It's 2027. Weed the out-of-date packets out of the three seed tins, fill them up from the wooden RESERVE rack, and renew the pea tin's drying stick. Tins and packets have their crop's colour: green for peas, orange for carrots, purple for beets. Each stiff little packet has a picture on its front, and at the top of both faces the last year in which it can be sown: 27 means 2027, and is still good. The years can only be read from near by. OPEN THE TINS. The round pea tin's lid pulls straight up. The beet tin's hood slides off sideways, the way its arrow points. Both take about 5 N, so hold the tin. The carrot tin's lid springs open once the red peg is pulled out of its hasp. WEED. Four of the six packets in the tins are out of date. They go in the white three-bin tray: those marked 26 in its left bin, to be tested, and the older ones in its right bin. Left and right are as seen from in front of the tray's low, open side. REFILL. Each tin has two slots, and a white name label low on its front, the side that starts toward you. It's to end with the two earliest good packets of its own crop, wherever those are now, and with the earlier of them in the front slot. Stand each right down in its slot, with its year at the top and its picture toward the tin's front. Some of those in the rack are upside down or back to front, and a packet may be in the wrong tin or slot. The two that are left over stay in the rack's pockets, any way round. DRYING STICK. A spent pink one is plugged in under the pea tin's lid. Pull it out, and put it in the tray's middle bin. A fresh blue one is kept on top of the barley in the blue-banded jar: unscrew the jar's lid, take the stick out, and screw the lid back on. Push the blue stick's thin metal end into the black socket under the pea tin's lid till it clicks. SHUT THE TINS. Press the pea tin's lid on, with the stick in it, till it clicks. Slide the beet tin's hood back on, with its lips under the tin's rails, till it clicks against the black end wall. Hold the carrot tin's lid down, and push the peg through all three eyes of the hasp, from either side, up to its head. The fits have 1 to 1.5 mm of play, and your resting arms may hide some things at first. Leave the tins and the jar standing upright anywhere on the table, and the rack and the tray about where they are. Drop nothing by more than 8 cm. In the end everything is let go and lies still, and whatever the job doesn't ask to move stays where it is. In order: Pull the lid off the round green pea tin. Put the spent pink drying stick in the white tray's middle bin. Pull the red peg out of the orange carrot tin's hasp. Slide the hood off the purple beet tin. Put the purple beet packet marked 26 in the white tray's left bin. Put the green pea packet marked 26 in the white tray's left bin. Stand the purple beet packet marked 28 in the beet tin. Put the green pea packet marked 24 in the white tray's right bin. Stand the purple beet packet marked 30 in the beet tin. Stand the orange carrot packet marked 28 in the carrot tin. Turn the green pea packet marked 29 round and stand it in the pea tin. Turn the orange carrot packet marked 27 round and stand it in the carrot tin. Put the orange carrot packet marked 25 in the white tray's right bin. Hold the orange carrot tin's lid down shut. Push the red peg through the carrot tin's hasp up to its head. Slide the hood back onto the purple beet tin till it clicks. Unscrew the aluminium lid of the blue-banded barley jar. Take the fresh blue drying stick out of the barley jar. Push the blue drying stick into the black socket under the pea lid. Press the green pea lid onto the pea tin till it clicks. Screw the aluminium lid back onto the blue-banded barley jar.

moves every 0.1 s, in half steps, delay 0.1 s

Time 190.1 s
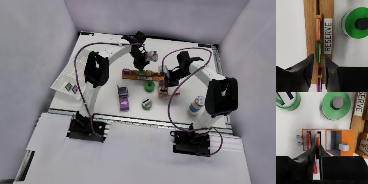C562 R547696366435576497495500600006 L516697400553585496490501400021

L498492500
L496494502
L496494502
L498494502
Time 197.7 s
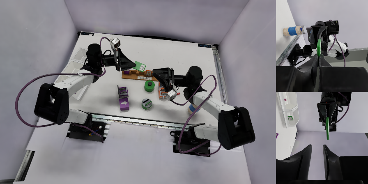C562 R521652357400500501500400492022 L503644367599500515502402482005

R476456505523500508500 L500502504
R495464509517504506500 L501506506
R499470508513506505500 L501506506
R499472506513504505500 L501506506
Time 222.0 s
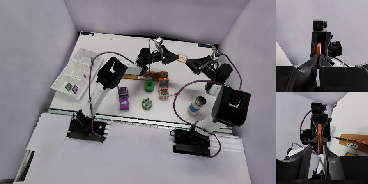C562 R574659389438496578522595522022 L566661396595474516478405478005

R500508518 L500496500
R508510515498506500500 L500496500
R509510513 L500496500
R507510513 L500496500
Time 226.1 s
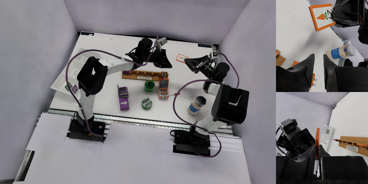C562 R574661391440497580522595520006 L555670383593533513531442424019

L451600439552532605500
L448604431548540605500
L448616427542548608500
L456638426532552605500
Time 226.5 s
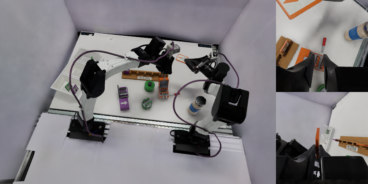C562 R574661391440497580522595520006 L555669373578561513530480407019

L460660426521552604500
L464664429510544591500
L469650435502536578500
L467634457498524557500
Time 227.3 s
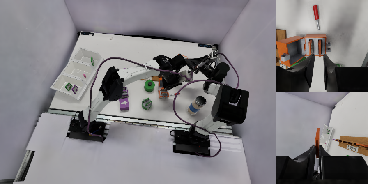C562 R574660391440497580522595521006 L554691359545589503504501400019

L484560500496500517500
L484560498496500517500
L482560498494498517500
L483558496494498517500
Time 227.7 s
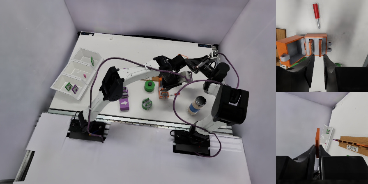C562 R574660391440497580522595521006 L554692360545589503503502400019

L483552496494498515500
L488534497495498511500
L492510497
L496494498
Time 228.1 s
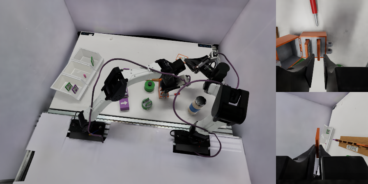C562 R574660391440497580522595521006 L552700359538592501504500400019

L498490500
L498490500
L500490500
L500490500
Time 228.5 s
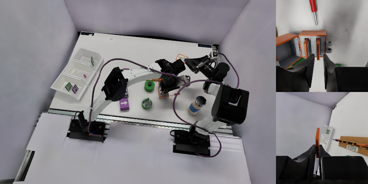C562 R574660391440497580522595521006 L552700359538593501504499400019

L502490502
L502490502
L502490502
L504490502
L504490502
L502490502
L502490502
L502490502
L502490502
L502490502
L505506508502500496500
L505522513501500494500
L503534510
L498546504500500498500
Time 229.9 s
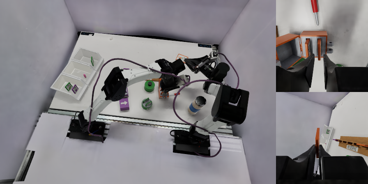C562 R574660391440497580522595521006 L552701360539592501505500400019

L500534498
L506514497
L506508497502504496480
L504508496500504498480
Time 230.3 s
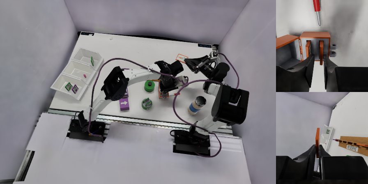C562 R574660391440497580522595521006 L551704361539592501505499400012

L501510494500504500488
L499510494500502500495
L491484491498502504495
L482458486497502508495
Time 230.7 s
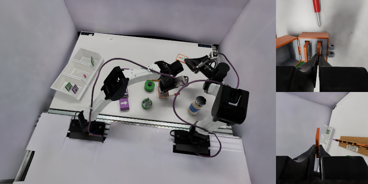C562 R574660391440497580522595521006 L552704361539592501505499400005

L485426488497502506495
L489400491
R495520490505494469496 L478400498500504502495
R490540481508488441496 L462416502498508502495
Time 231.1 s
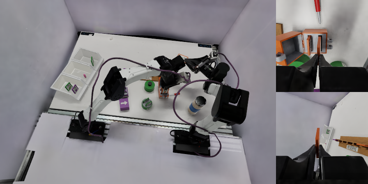C562 R574661391440498580524595521005 L553689361543590503505501400005

R483538472508482427496 L417444513495510511495
R478526468508476425496 L384438527497514508495
R478524466504476427496 L360424541500514502495
R482532464498476430496 L346424543500514500495
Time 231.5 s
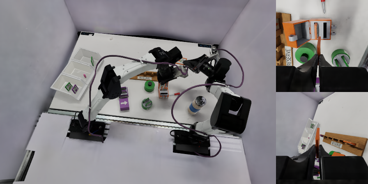C562 R571661388437513577553579531006 L539682366539592502504500400005

R481538456496470428496 L344444543500516500495
R481536454498464426496 L347472541498518502495
R482538450499456418496 L351502536495512507495
R482540444502450411496 L359514533491508507495
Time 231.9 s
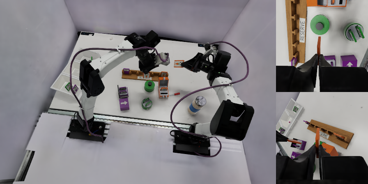C562 R568662385435530570570558541006 L517672375541591504503503400005

R483544437502444405496 L388514524490504505495
R485548435499438400496 L413510515490502503495
R483556431498430404496 L453508497492504503495
R479562432494422408496 L480508486490508501495
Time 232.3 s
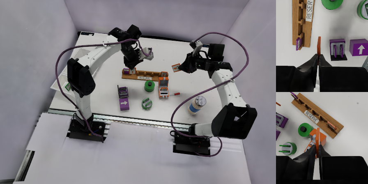C562 R562663378438557554573515567006 L498673383539592505508503400005

R479576432491416414496 L496508480490508501495
R477580434489412421496 L500508480490508501495
R473584435488410431496 L500508482492506501495
R469586435486412441496 L500508482492506501495
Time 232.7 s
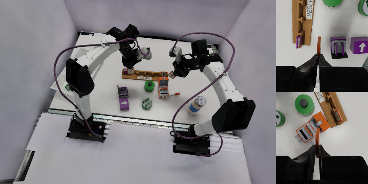C562 R555673370448580530540492591006 L497673382539592504506502400005

R471584441483422454496 L498508484492504501495
R474578446480432464496 L499506488494504501495
R484574460481450474496 L501504492
R488576465482464482496 L500504496
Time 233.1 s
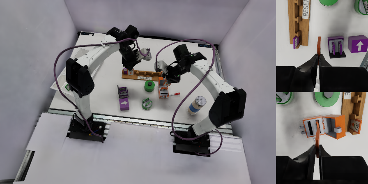C562 R549683364457589511507491599006 L497673381539592501504500400005

R497578468483480488496
R503582472483490492496
R504560481487494495496
R501538492490496497496
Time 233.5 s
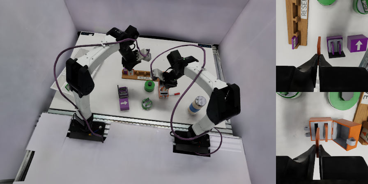C562 R548693360462593502495496600006 L497673380539592500504499400005

R499520494492498499496
R499516492490498499496
R499516490490498499496
R501516488488498499496
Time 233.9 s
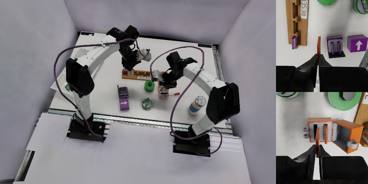C562 R548694361462593503495495600006 L497673380539592500504499400005

R501512488490500499496
R501506488492500501496
R501500488494500501496
R499498490
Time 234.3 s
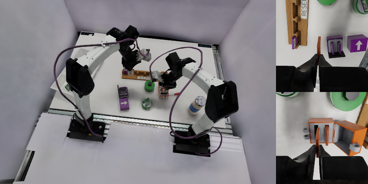C562 R548696361463593500494497600006 L497673380539592500504499400005

R499498490
R497498494
R498498496
hold
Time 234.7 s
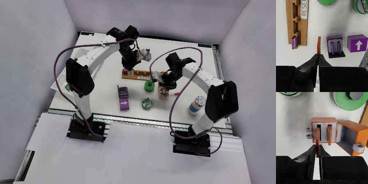C562 R548696359463593498494500600006 L497673380539592500504499400005

hold
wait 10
R498502504 L470500521502484502495
R497504506 L438500541504470504495
R497508506 L394500566506452503495
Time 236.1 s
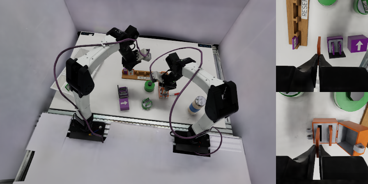C562 R548696359463593498494500600006 L495674381539592501506498400005

R497512506 L360492584508438503495
R497514506 L345482593512432499495
R496518504 L343480595516432496495
R496518504 L345488593515432494495
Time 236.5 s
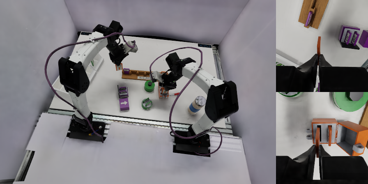C562 R548696360463593499494499600006 L473675395535592515538501407005

R498518502 L345494591515432494495
R500518500 L347496593515432490495
R500518498 L350498597517434488495
R500518498 L352508599516434484495
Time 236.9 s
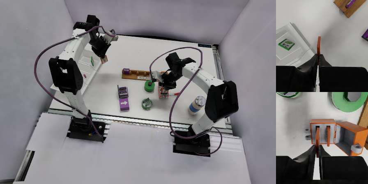C562 R548697360462593499494498600006 L448674408530590533567505426005

R500516498 L354518604516434480495
R498508500 L360524604516440478495
L364522603518444480495
L391512590518458484495
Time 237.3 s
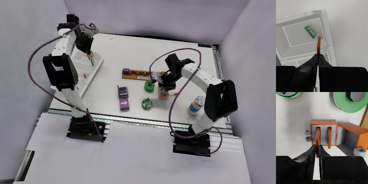C562 R548699360463593498494500600006 L426680418523587543586503448005

L414504576519468488495
L453494553515482490495
L480488538513492493495
L495482529511496495495
